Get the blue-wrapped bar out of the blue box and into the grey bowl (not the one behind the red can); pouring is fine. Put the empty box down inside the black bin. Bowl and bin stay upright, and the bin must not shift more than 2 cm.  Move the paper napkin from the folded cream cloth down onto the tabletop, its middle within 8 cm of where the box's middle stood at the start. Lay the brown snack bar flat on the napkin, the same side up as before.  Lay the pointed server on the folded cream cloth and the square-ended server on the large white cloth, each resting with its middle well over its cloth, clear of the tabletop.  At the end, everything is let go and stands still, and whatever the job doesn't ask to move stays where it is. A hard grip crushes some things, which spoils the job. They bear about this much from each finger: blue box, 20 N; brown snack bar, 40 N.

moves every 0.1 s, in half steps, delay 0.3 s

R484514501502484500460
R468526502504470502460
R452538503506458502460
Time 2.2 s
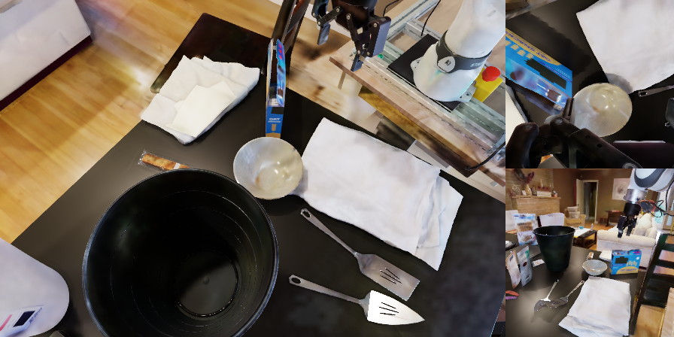C563 R539614367498599488557491418088e642513426

R440544504508452501460
R434544504510448501460
R430544503510446501460
R428542503510446503460
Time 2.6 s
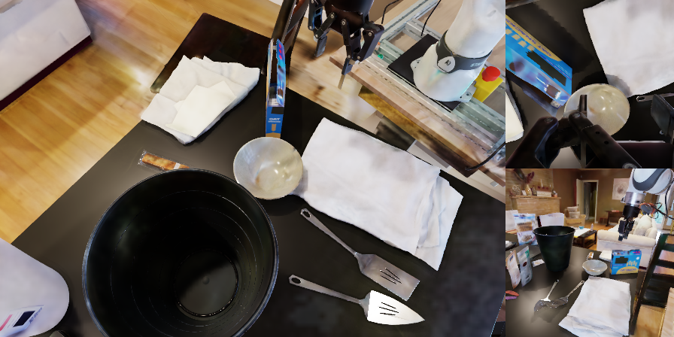C563 R535618367499599489570492429055e638512423

R428542503510446503466
R428540505510446503476
R428540505510446503486
R430538505510448503500
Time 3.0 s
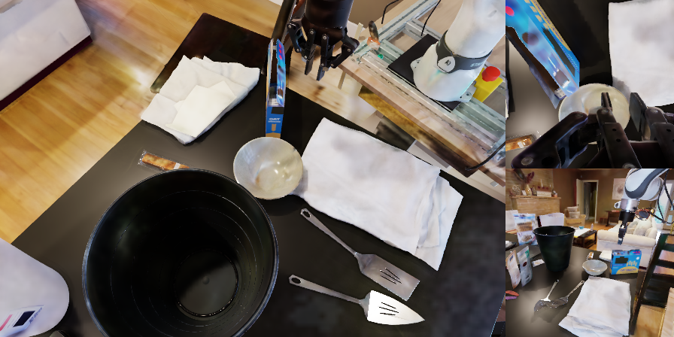C563 R528625368501600492586495449014e628511417

R438534502508454501500
R446528500508462501500
R458516499504474502500
R464512496502478502500
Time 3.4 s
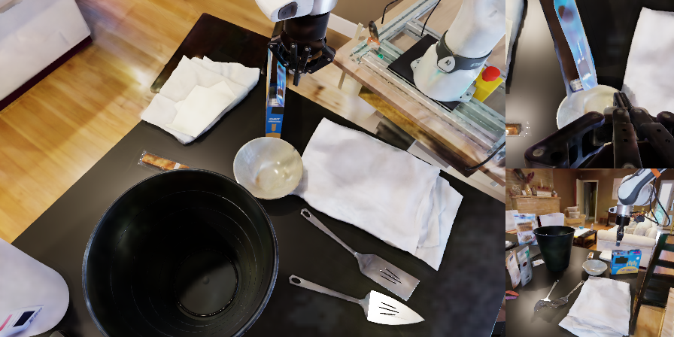C563 R520632369501600496596498472000e619511411

R468508498502480502500
R470508496502482502500
R472508496502482500500
R472508496502482500500
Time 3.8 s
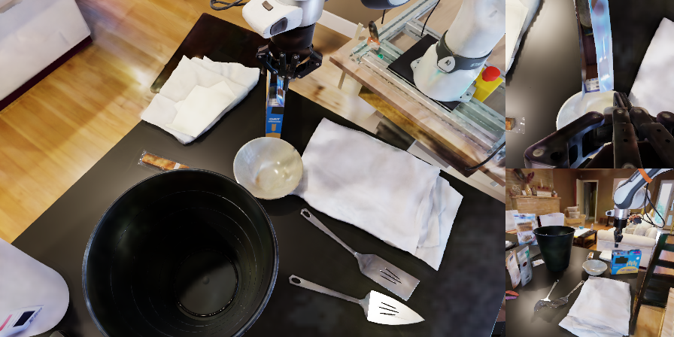C563 R516635370501600499599499484000e614512407

R472510496500482500500
R474508496500486500500
R478504495498490500500
R484500493
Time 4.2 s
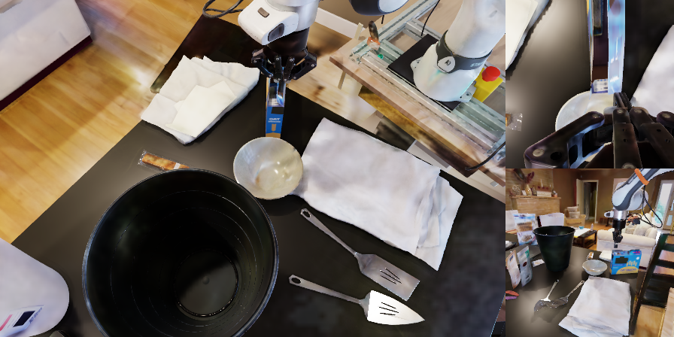C563 R513637370501600501600500492000e611512405

R486496493
R487494493
R489494493
R491496493
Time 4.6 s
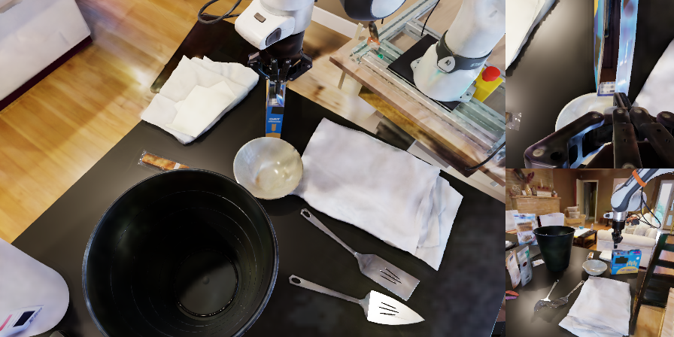C563 R512638370500600502600500496000e610513404

R494500494
R498500496
hold
hold
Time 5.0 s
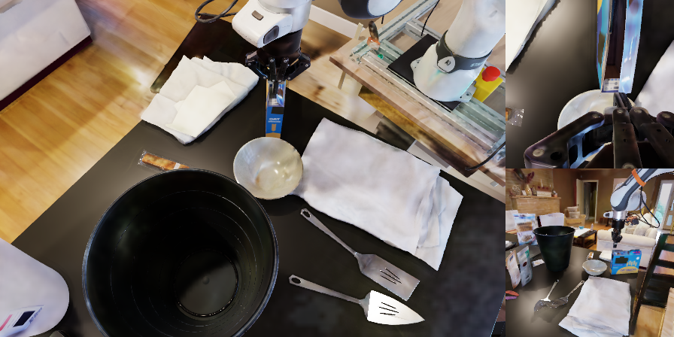C563 R511637369500600500600500496000e609513403

hold
hold
hold
hold
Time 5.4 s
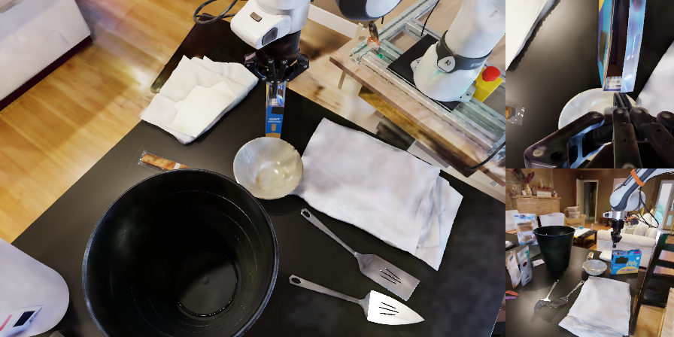C563 R510637369500600500600500497000e609513403

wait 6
R500514502502502500500
R496530502
R496540502
R496548500
R492546501
R492544499
R494536498
R496530498
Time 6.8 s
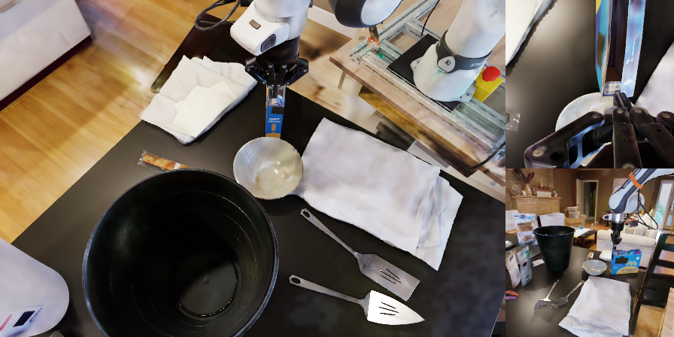C563 R511642369502600501600498496000e607514401

R496520498
R498514498
R498512498498500504514
R496512498498500504509
